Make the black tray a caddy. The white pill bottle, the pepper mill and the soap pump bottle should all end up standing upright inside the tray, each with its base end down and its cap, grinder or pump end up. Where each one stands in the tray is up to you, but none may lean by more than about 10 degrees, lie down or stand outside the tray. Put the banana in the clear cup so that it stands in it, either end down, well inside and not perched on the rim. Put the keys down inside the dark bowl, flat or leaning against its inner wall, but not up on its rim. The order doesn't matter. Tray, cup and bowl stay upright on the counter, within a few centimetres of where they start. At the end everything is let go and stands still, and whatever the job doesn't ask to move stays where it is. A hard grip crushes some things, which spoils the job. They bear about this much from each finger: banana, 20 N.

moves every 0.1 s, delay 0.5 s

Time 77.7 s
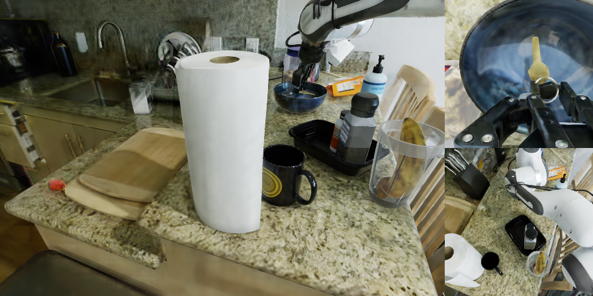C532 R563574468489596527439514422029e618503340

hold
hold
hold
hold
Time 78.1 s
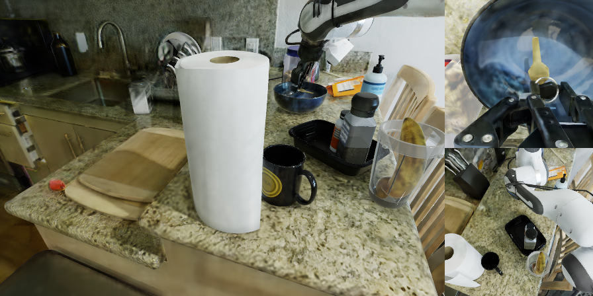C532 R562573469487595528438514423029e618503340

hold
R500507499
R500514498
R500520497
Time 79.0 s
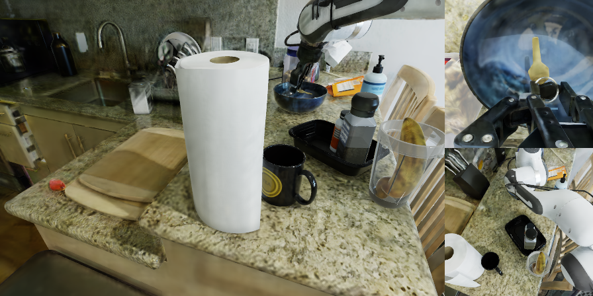C532 R562576470487595528439515422029e618505341

R502509494
R501510494
R501511493
R501509494
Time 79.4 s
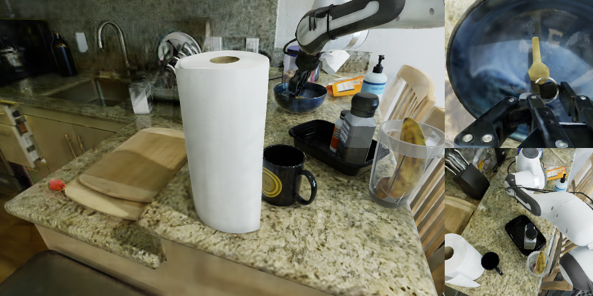C532 R562581470487595528439515422029e617506341

R501506494
R502504494
R502502494
R501502494
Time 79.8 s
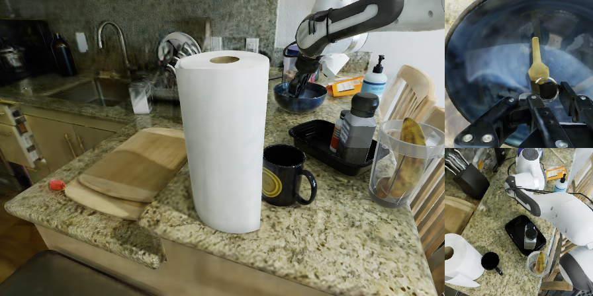C532 R562583470487595528439515422029e617506341

R501501494
R501500494
R501498495
R501497495
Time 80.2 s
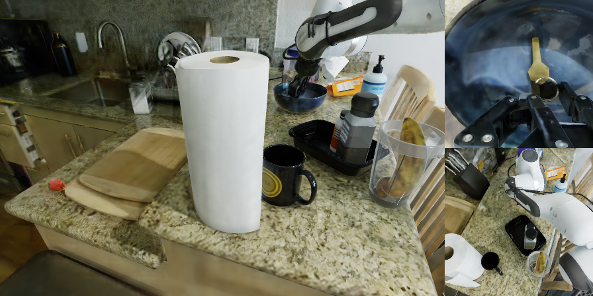C532 R562585470487595528439515422029e617507341

R501496497
R501497498
hold
hold
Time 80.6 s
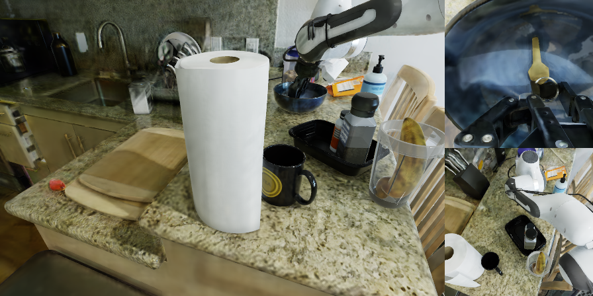C532 R562586469487595528439515422029e617506341

hold
hold
hold
hold
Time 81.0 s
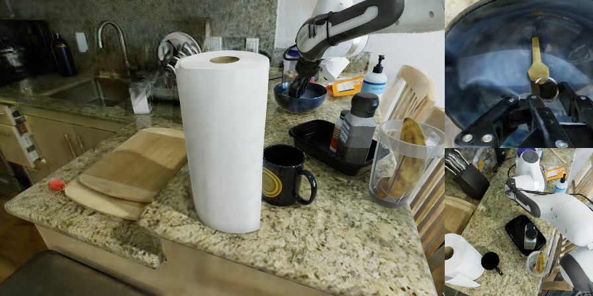C532 R562585468487595528439514422029e617505340

R500500501500500500521
R500500501500500500521
R500500501500500500521
R500500501500500500515
R500500501500500500506
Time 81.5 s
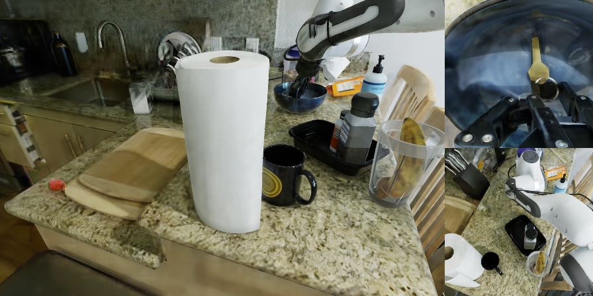C532 R562585468487595528439514422029e617505340

hold
hold
hold
hold
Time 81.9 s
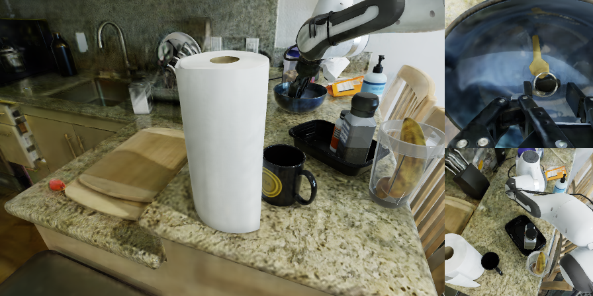C532 R562585468487595528439514422050e617505340

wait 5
R500489499
R501477498
R509467495498503500500
R517462491497506500500
R526462489496510501500
R532465488495513502500
R536470486494515502500
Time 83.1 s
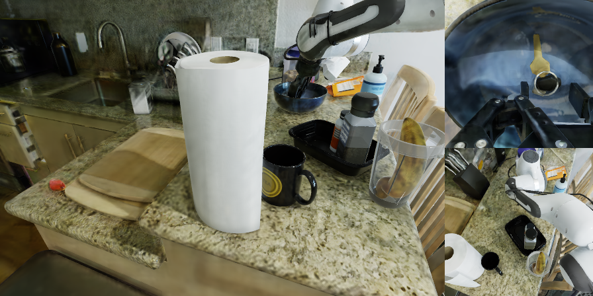C532 R562583469486595529439515422050e617504340

R538474485494516503500
R539475484493516503500
R539475483493517503500
R539474483493517503500
